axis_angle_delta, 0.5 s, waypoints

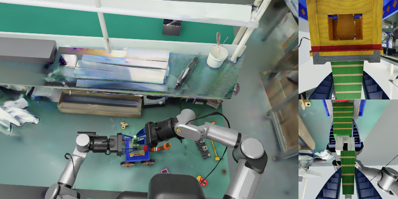R 340 112 347, -9 70 -71, -99 -13 0, 23. L 348 125 224, 13 -96 -26, 99 14 0, 45. Camera 57 56 1356, 45 1 -89, 6 -100 2

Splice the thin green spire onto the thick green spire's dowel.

right position: 1.0 0.1 -0.1; rotation: 0.23 -0.63 -0.74 0.3; gripper: 0.9
left position: 0.0 0.0 0.0; gripper: 3.6
